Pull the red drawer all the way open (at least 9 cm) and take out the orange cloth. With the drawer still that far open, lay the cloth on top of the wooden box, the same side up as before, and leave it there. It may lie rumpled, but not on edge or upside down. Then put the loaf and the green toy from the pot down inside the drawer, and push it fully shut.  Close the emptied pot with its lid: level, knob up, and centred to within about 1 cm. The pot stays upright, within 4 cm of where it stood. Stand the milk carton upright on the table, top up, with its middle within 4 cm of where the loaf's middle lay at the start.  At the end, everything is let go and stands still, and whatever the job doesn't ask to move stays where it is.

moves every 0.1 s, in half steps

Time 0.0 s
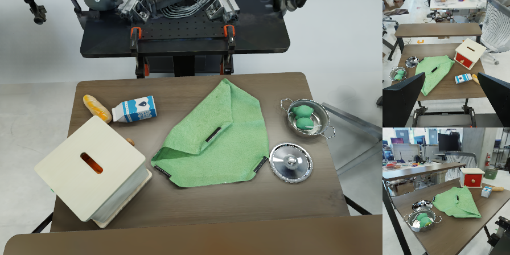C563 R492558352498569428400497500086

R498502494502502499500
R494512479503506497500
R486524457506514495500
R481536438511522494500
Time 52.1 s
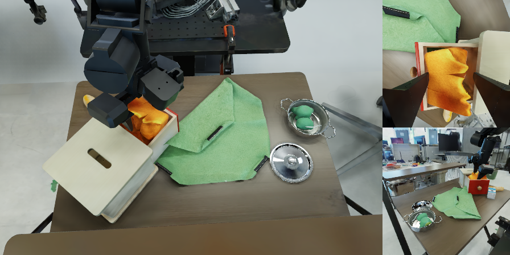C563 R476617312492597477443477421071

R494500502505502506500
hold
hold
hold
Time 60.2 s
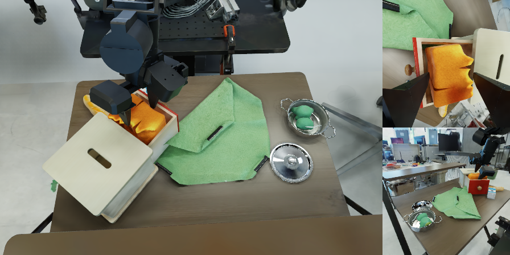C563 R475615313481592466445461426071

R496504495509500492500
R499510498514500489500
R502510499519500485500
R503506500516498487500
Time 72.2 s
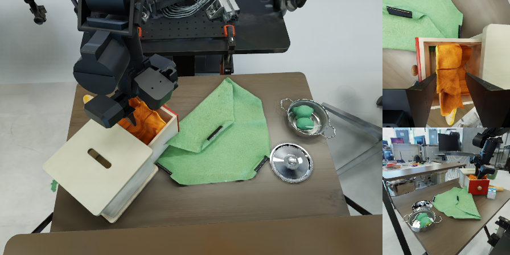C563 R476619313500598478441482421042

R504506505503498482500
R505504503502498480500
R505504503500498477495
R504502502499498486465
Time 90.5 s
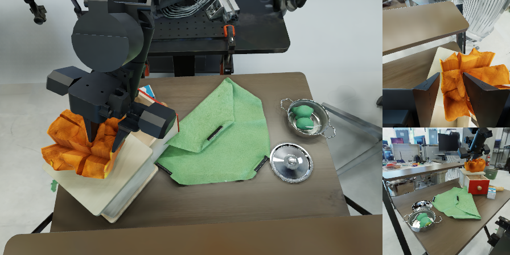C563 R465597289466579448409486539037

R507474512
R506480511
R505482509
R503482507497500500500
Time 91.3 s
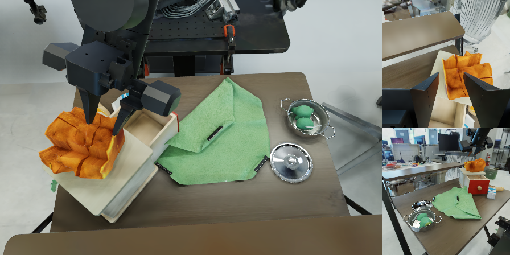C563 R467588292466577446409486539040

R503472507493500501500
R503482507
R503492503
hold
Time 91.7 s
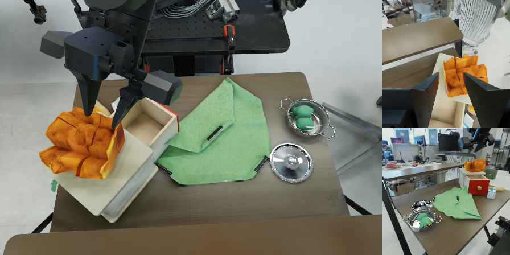C563 R468584293465575444409487539040

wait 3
R502502512508492504500
R505502522514484504500
R505502525514484504500
R502500522512486506500
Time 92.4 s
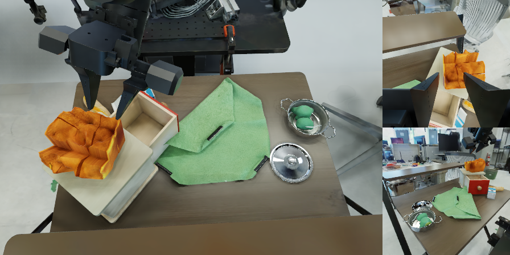C563 R468585297468579447406482530040

R504502520512486506500
R504502520511486504500
R504500517508486504500
R503500513508488504505
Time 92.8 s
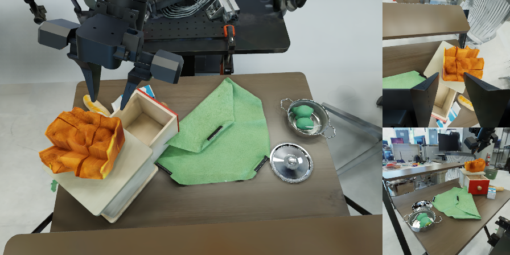C563 R469585300471581450405478521040

R503500513508490504505
R503498513508490504500
R502500512507492502500
R503498510504492502500
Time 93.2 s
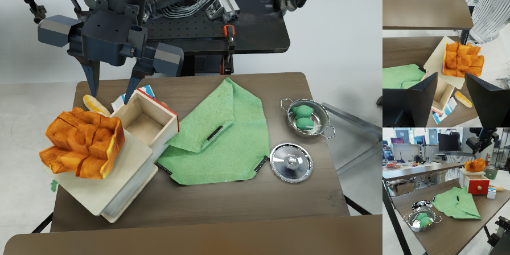C563 R470585303472584453404475512044

R502500509504494502500
R501500507504494502500
R502498506504494502500
R502498509504494502500
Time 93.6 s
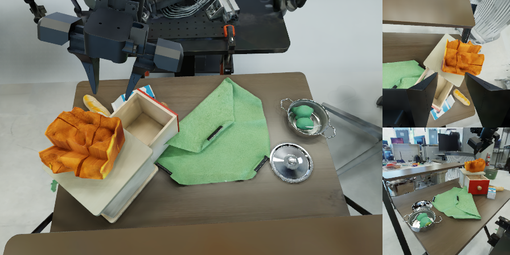C563 R469585304473585454404474509044

R502498509504494502500
R500500510505494503500
R502502509505494503500
R502500509504492502500
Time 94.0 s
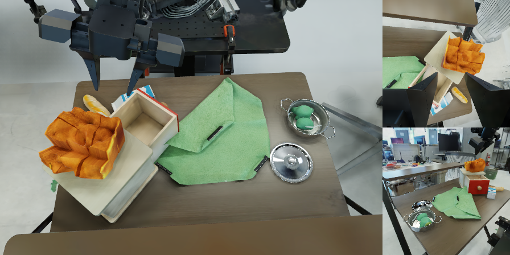C563 R470585306474586456404472503044

R500500510504494502500
R502500509506492501500
R502500506504496502500
hold
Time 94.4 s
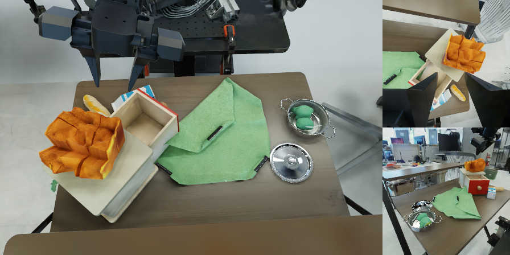C563 R470585308475587457404471498044

hold
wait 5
R496506501503498500500
R487516503506492501500
R472536507510484502500
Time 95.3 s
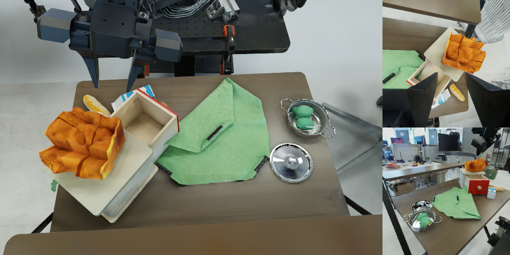C563 R469586308475587458404471497044

R460556514514478504500
R451572519517472505500
R445578527518468503500
R442586534518464501500
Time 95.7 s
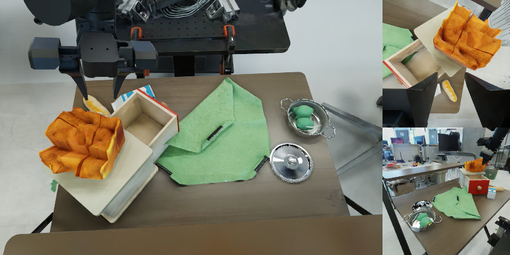C563 R458601313482591464408471473044

R440590541518462501500
R442588547514460499500
R446586551512460498500
R455580552507460497500
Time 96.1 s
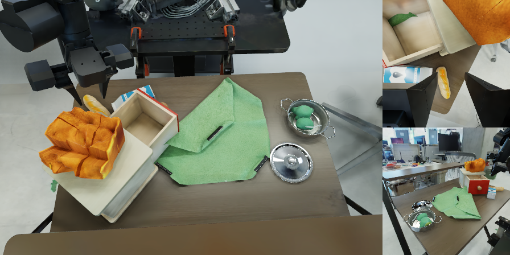C563 R449616322492595469417476450044

R463572553505464496500
R471562550503470495500
R477550542502476496500
R484536531500482497500
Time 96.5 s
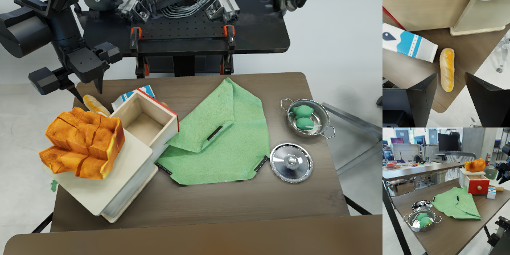C563 R442629332502595470430480432044

R494522521499488498500
R498508507
hold
hold
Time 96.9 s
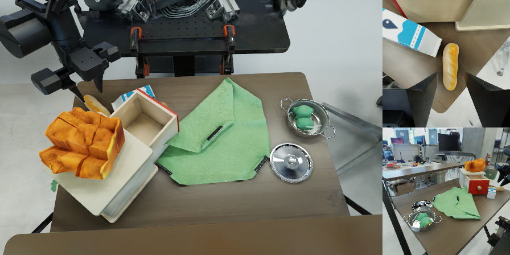C563 R441631334504595469432480429044

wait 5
R500510497
R502522493
R504528489
R504528489
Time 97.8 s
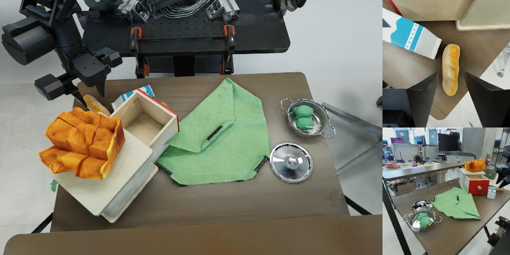C563 R442635333504595469432480429044

R502530490
R501528489
R501524492
R501512494500502500473
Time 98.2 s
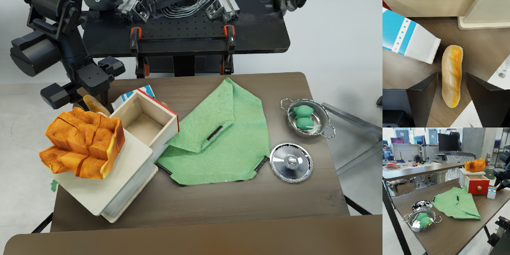C563 R442640331504595469432480429038

R502504499500502500473
R500500500500502500485
R499500498500500500490
R500500500500500500491
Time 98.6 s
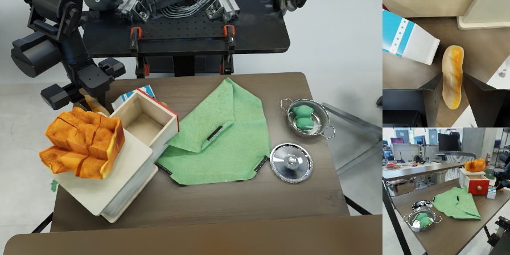C563 R442640331504595469432480430027

R498500501500500500491
R500490503
R500476500
R500468500
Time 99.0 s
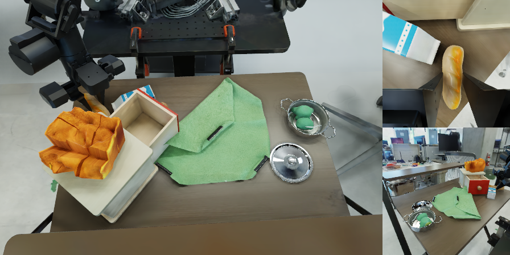C563 R442637331504595469432480430026

R500480500
R503482500
R504478502
R506472501
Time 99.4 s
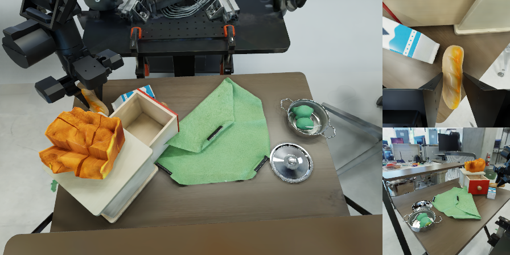C563 R443633331504595469432480430026

R508470501
R511470501
R513474503
R513474503
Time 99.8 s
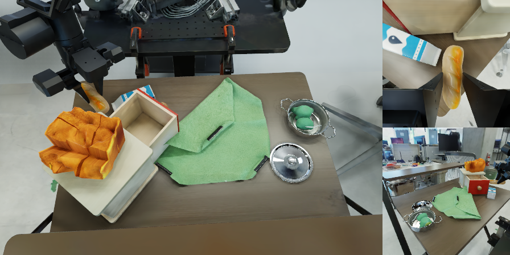C563 R445627331504595469432480430026

R514474501
R514472501
R513472503
R508478501
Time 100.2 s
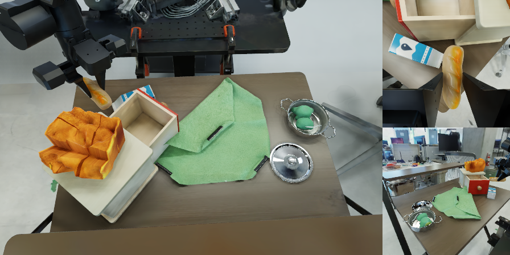C563 R448622331504595469432480430026

R511478501
R511476501
R514474501
R514472501
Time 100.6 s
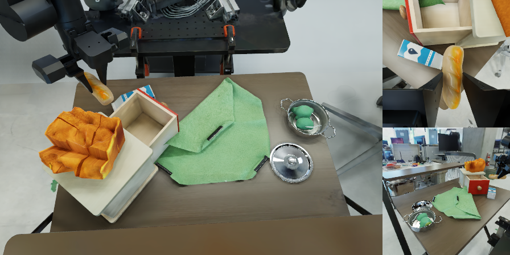C563 R450618331504595469432480430026

R513472503
R513472503
R508478501
R506490501
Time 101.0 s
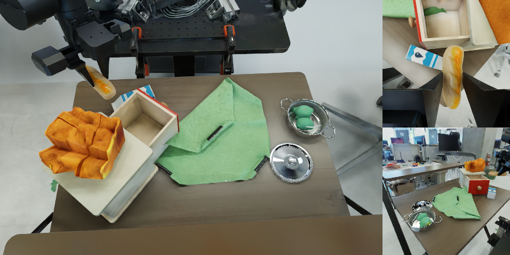C563 R452613332504595469432480430026

hold
hold
hold
R503500497500502500490
R510500487501508502490
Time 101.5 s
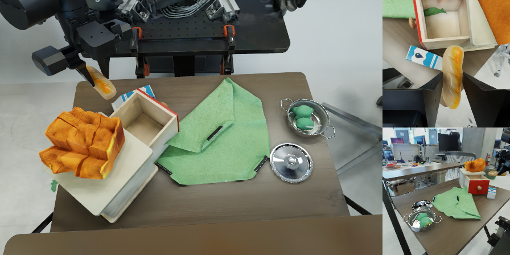C563 R453613331503595469431480430026

R521498475504516505490
R532496464503522507490
R542496456503528507490
R549496453502532509490
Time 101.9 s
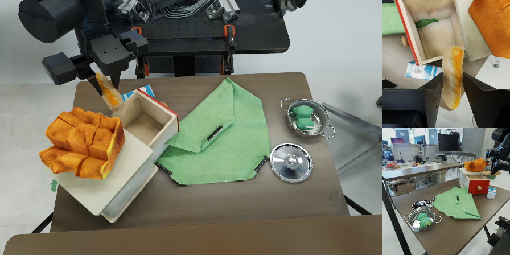C563 R459612324494596472422478442026

R555492450498532510490
R556490455493532511490
R556488458492532509490
R549488465492528506490
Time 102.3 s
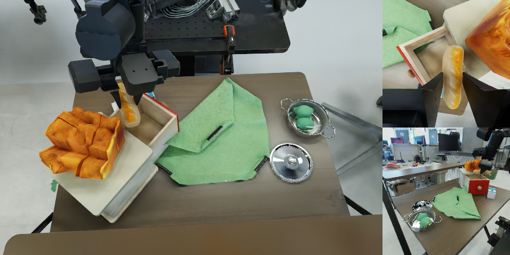C563 R471610315481594471413470461026

R540490473491520505490
R524494486495512504490
R509498492
hold
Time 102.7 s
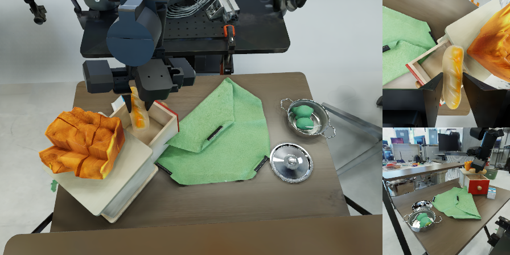C563 R475609312476593470411467468026

hold
hold
hold
R500512500
R500524500
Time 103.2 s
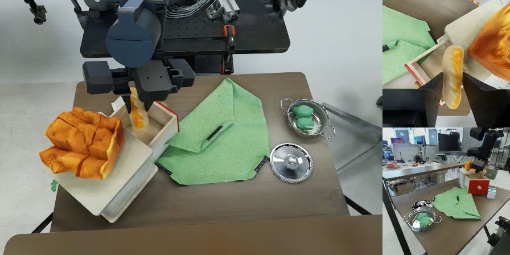C563 R475610312476593471411467468026

R500532500500502500490
R499530498
R500532500
R502528499500502500490
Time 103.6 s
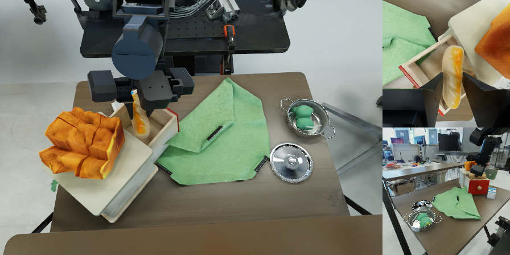C563 R475616312476592471411467469026

R502524499497510493490
R499518496491518486490
R499514496489522486490
R499512496489522486490
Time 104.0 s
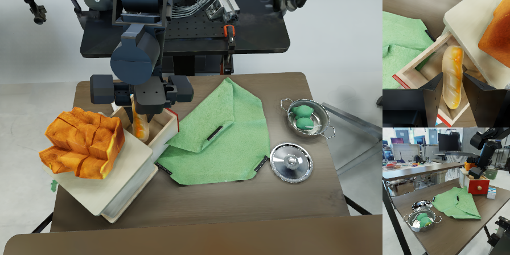C563 R474620312479593469406472480026

R499512496490520485490
R499514496490520485490
R497512497491524486490
R497510497491528486490
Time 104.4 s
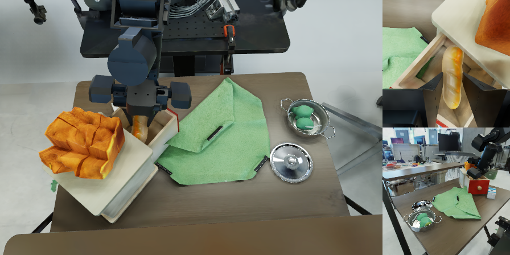C563 R474622311482592465402480496026

R499508496491528486490
R497512497493528488490
R499510496491528489490
R499512496493530488490
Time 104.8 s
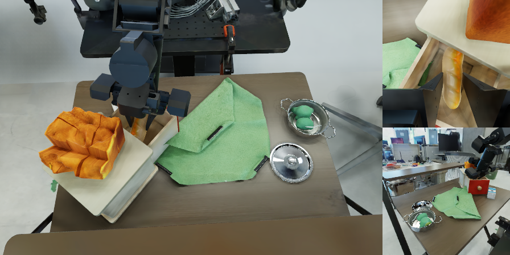C563 R474624310482591463403489520026

R497512497492530491490
R499510498492530493490
R500510500493532495490
R499510498493532495490
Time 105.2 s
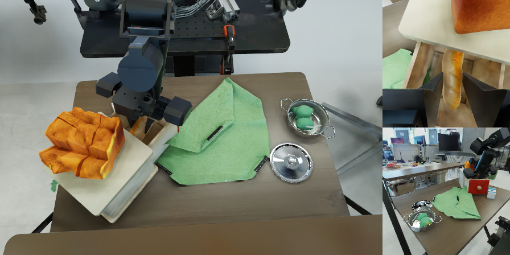C563 R473626310478590463409494541026

R499512498492532493490
R497510500492530493490
R498506501496518495514
R500504500499506498509
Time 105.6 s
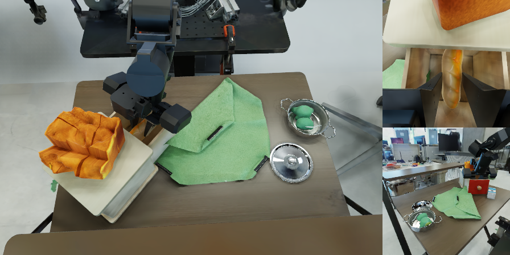C563 R473628310474590464417499556034

R502500499500500500505
hold
hold
hold
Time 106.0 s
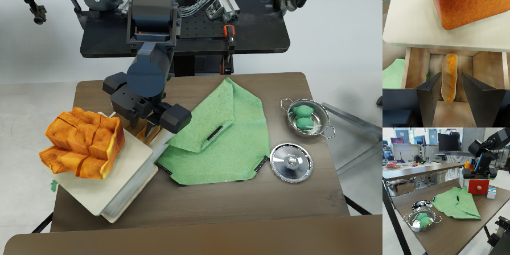C563 R473628310474590464417498556032

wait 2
R501488502
R504478505502498499500
R503470507
R503468507500498500500
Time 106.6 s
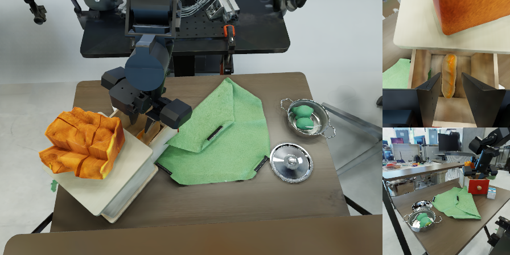C563 R474624311475590464417498555032

R503472507500498500500
R505472506503496500508
R504470505503494500508
R505468503
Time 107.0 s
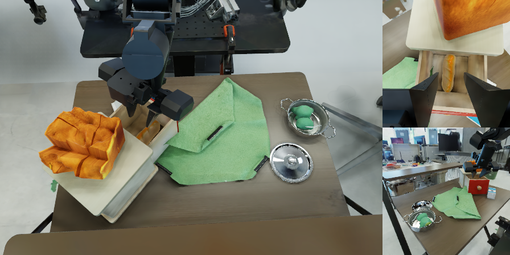C563 R474618312476590465415498553040

R507470505500494500500
R503480503
R503480503502496499506
R504476505502496499506
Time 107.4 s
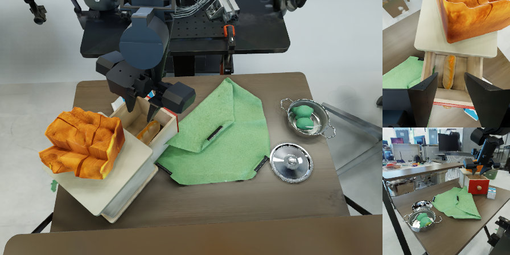C563 R475614312477590464414498551042

R505470506
R504468505500496500500
R501480502
R501492502
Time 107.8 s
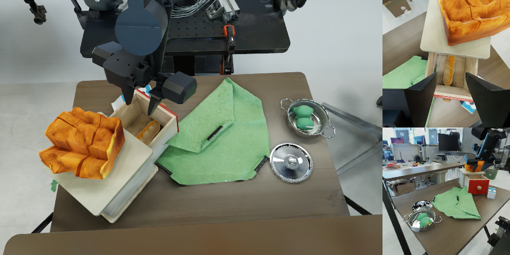C563 R476609313478591464413498549046

hold
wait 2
R522504495502494499500
R577514481502482496500
R654528471505466493500
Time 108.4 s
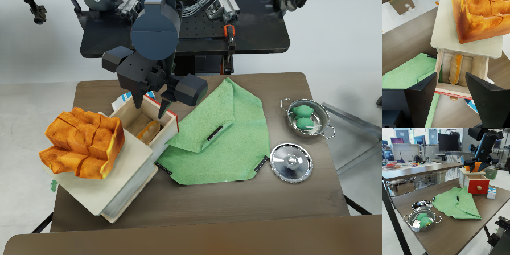C563 R485610310482591464409499542046

R722540475508454491500
R764550495512446490500
R785554524512442490500
R779556555514444491500
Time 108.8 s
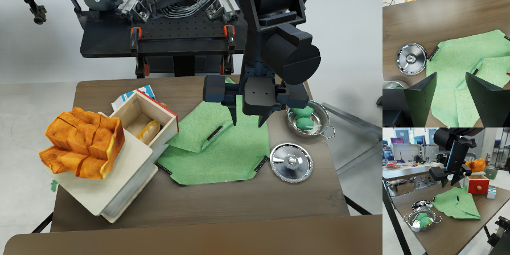C563 R538621311501595468400503505046

R744552576512450493500
R685542576511460494500
R612526553507476497500
R543510522502492499500
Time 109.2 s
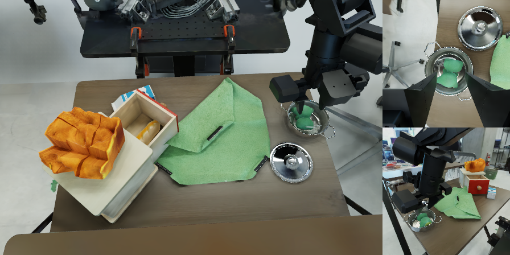C563 R571629324511597476402507481046

R504500502
R496500498
hold
hold
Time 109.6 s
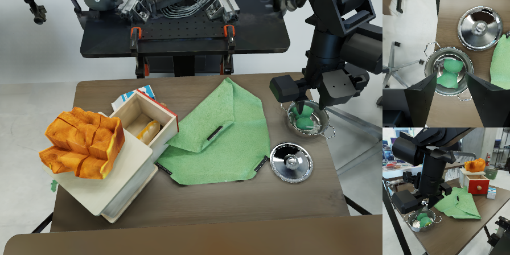C563 R570629324511596476402507482046

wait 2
R502512496500506500500
R501524492503510500500
R501528489502514499500
R501522492500512500500
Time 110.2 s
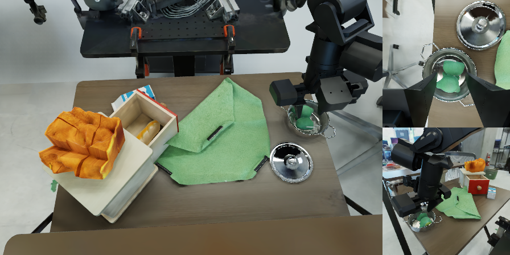C563 R571633323510597476401507489046

R501522492500512500500
R500526490500514500500
R500528490500514500500
R501522492500512500500
